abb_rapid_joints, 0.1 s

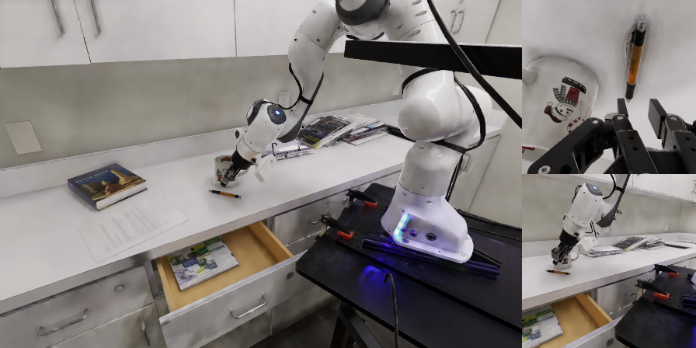R joints -20 37 28 -120 -134 168 109, 595 146 66, 57 10 -82, -30 95 -9, 28. Camera -49 747 555, 55 -69 -47, -78 -62 0
MoveAbsJ [-20.4,36.8,27.9,-119.8,-134.0,167.5,108.7], vmax, fine, tool0;
g_MoveTo 27.8;

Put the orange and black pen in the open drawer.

MoveAbsJ [-15.9,41.5,24.7,-115.1,-131.0,165.8,103.5], vmax, fine, tool0;
g_MoveTo 27.9;
